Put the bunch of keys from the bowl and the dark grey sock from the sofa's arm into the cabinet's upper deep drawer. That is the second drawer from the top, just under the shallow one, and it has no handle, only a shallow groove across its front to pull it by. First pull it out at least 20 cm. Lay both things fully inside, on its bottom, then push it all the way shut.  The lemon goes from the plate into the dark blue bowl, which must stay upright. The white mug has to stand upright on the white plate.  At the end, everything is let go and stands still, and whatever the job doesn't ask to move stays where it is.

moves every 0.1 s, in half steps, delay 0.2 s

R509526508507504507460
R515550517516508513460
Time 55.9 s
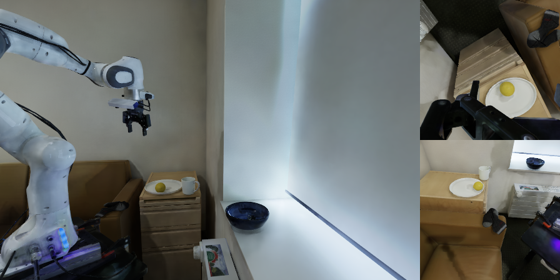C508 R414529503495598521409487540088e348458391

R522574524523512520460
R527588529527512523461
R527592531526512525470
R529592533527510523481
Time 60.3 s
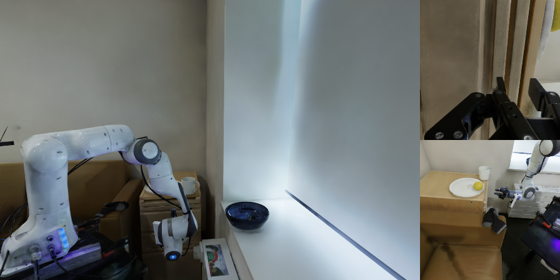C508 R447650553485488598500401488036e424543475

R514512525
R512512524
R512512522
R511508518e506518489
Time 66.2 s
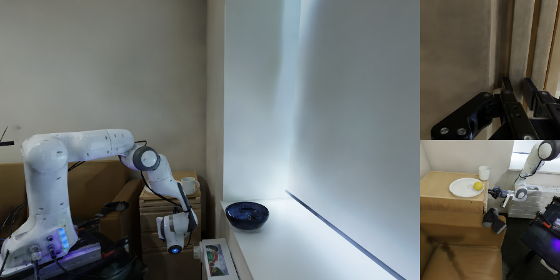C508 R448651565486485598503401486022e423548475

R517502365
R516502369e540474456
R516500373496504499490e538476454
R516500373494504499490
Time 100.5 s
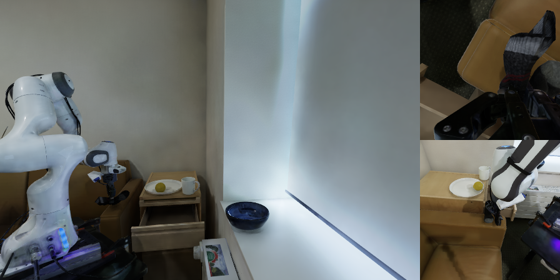C508 R358629539499600500440500580014e330477471

R506480487
R502480490
R499484494
R498490498
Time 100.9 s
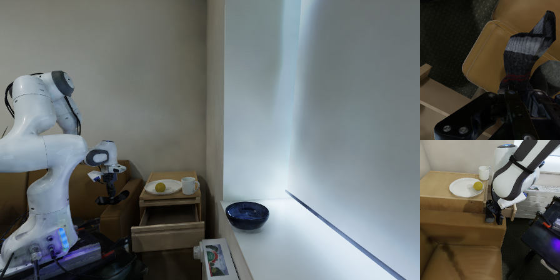C508 R359628538500600499440501580014e331475470

R500496500
hold
R502502502
R502504502
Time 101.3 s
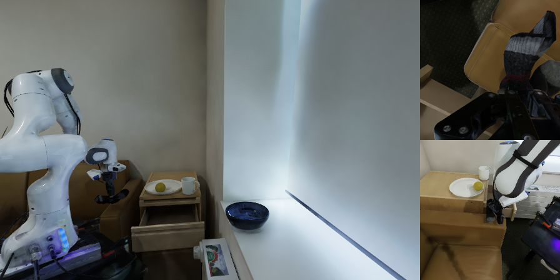C508 R359626537499600499440500580014e332473469

R502504502
R502504502
R502504502
R502504502
R502504502
R502504502
R502504502
R504504503
R504504503
R502504502
R501502504
R501502504
R499500504
R499500504
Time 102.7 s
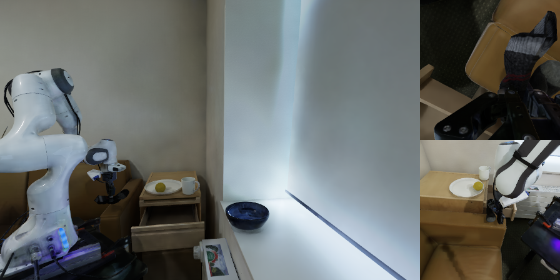C508 R359627537500600499440500580013e332474469

R497500504
hold
R528500503500506500490
R556500504500512500490
R582500506500518500490
R598498507500522500490
R602498509502522502490
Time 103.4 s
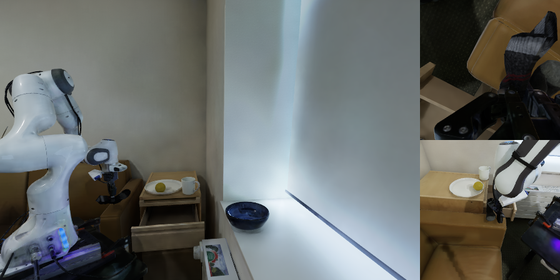C508 R364627537501600499443501582013e333474470

R598498509501522504490
R594498508501520506490
R590500507499520506490
R590500507499518506490
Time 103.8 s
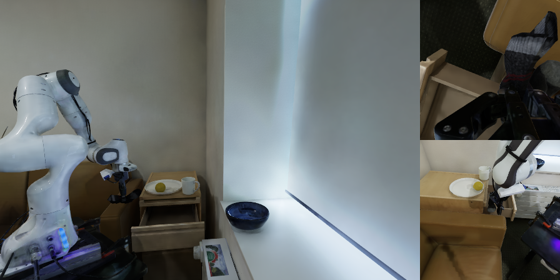C508 R381626538503600500454501589013e338475474

R588500507499518506490
R590502507501518508490e546514530
R590502507501518508490e548514530
R590502507501518508490
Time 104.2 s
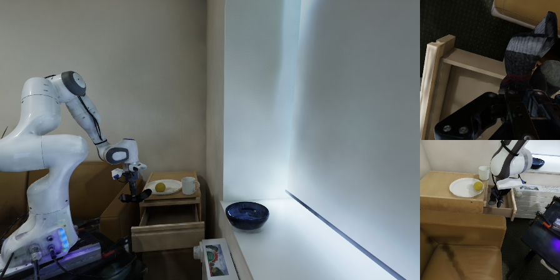C508 R395626539504600500464502593013e343477478

R590502507501518508490
R588508509501518506490
R588516509501518506490
R584532508501516506490
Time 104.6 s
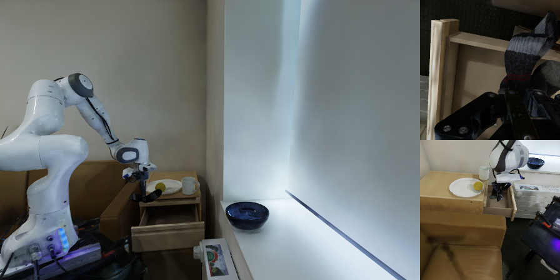C508 R410626540503600500474501597013e349480482

R580546508499516506490
R566566507499512506490
R553582509501510506490
R533596508501506508490e551572547
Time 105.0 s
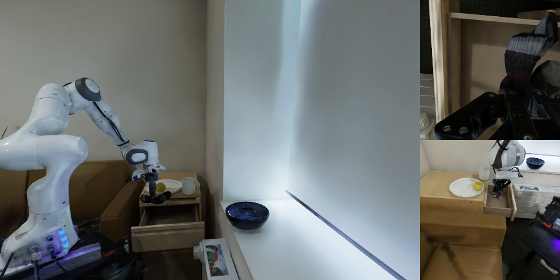C508 R423630540503600499484501599013e354486488

R523602508503502507490e551572545
R515602509503500505490
R512600510506498503490
R508570512506496503490
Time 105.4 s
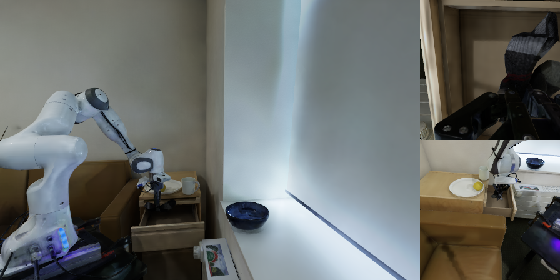C508 R426644539501600497488503599013e360495494

R508564512506496503490
R508554514506496503490
R506552513506496503490
R506540511506496503490
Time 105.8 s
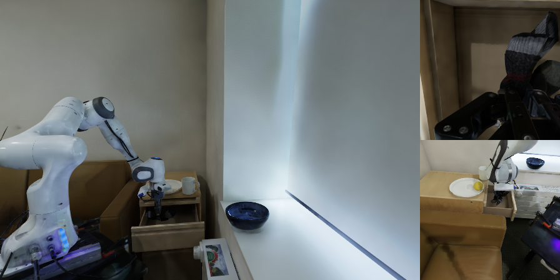C508 R427655538501600497488503599013e363504498

R506534511506498503490
R508530512506498503490
R506526511508498503490
R506524511508498503490
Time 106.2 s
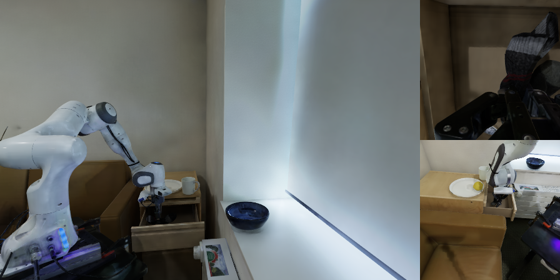C508 R427661538501600497488503599013e364509499

R507520509506496503490
R507518509506496503490
R506518511506496503490
R504516511506498503490
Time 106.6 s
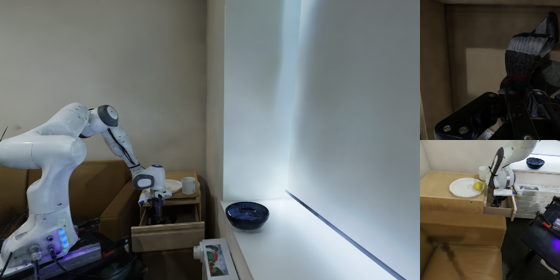C508 R427665538501600497488503599013e365512500

R505512509506498501490
R505506509506498501490
R505502509506498503490e520496499
R505498509508498503490e521494497
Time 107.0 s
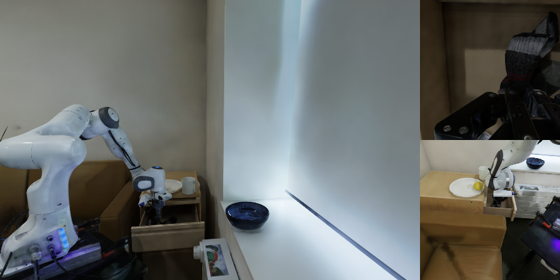C508 R427667538501600497488503599013e365513501

R505498509506498503490
R505496509506498503490
R503496509506498503490
R501496506
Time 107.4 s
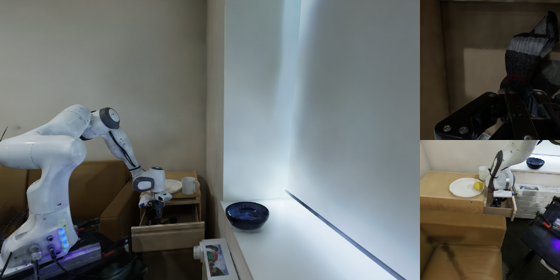C508 R427668539501600498488502599013e366514501

R497494504
R496494501
R496494501
R496494501
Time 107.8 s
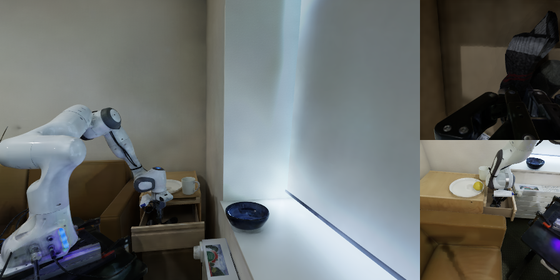C508 R428668539500600500487501599013e368514501

R496494497
R499496496
R499498494
R499498494
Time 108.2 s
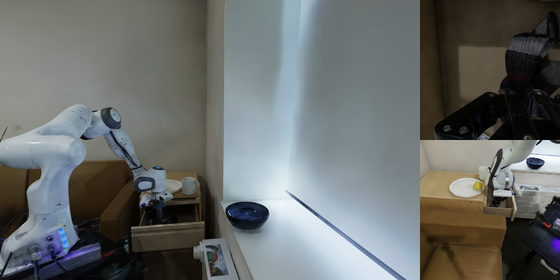C508 R428667540500600500487500599013e368513501

R499498494
R499498496
hold
hold
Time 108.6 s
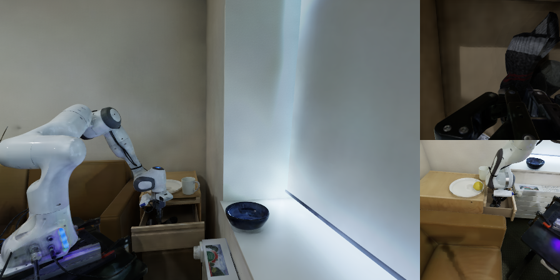C508 R428667540500600500487500599013e368513501

hold
hold
hold
R500500500500500500540
R500500500500500500540
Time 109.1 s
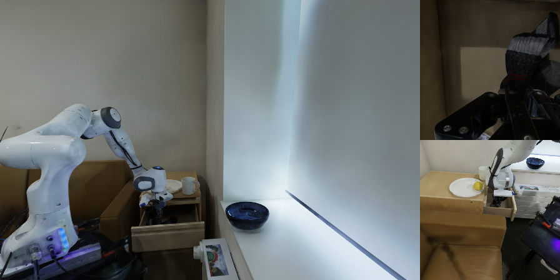C508 R428667540500600500487500599013e368513501

R500500500500500500540
R500500500500500500534
R500464500500500500525
R500428500500500500516
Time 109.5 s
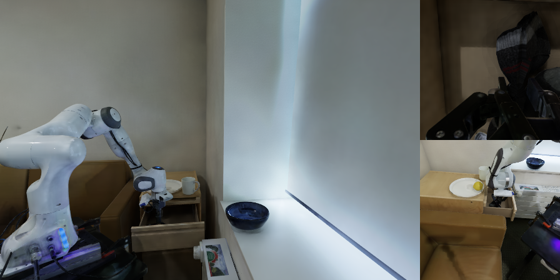C508 R427667540500600500487500599041e367512500

R500386500498498500506
R499356496
R491340494496496501500
R483336491498498502500
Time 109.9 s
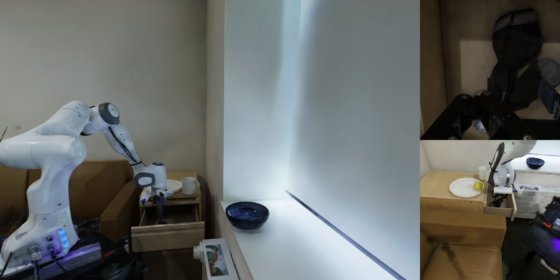C508 R429656541501600502485499599057e365504498

R478346500498488498531
R472356509501478496531
R470388519501468492529e478416441
R471416527504462490519e486436453
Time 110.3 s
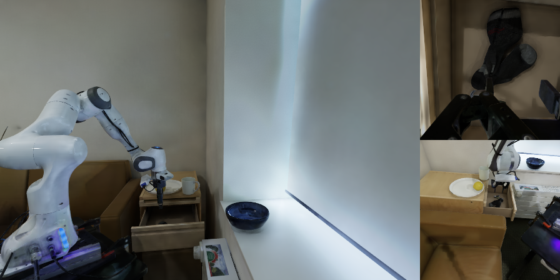C508 R429633544503600504478497597069e361489490

R478438533506456487510
R483452538507452485500
R485458542507452485500
R484460546509450483500
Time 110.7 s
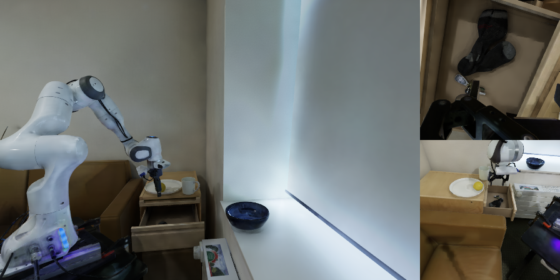C508 R425621550507599509458494591088e359480484

R486458548509450483500
R486456548509450483500
R486456548509450483500
R486454548509450483500
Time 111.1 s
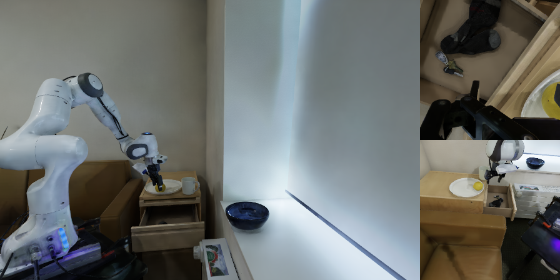C508 R422615557511598517437494577088e358477481

R486456548509450485500
R488456549509450485500
R490458549511450486500
R490458549511452486500
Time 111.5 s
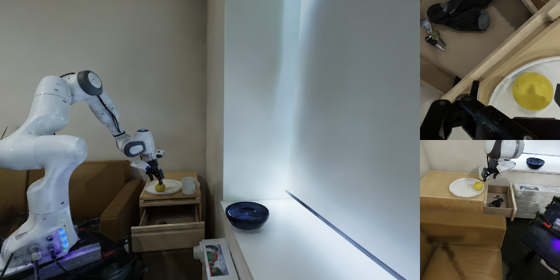C508 R419609565513596526419495558088e359474479

R492462545508458487500
R493468541506462489500
R497480530503474492500
R503490521503484494500
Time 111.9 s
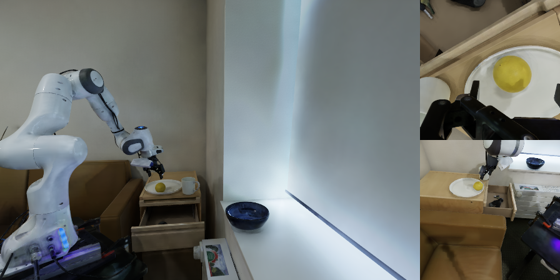C508 R416603571512593534408498539088e362472476

R506498515501492496500
R506502511
R504502511
R504502511
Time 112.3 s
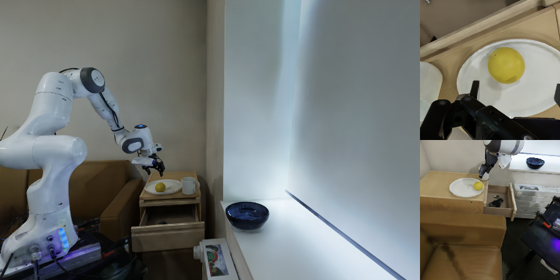C508 R416602572512593535406499533088e364471475

R506502511
R507502509
R505504507
R503506505
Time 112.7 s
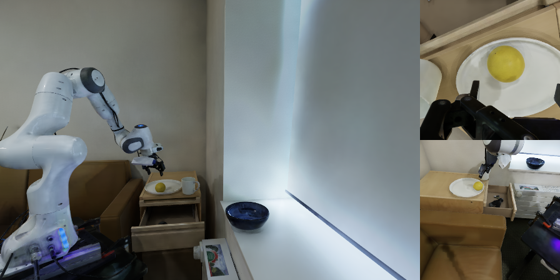C508 R416601573512593536405500532088e364471475

R502508502
R500508502
R500508500
R500504500
